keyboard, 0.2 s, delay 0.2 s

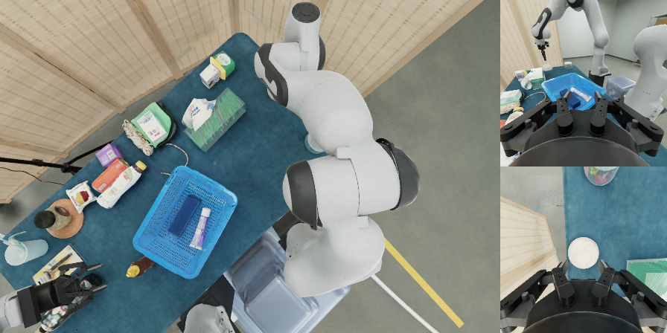R 139 885 433, 1 100 -1, -73 0 -69, 66. L -448 762 -252, 89 34 30, 32 -1 -95, 50. Camera 1016, 0 99 10, 100 0 0

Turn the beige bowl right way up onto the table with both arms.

R> f1 x1
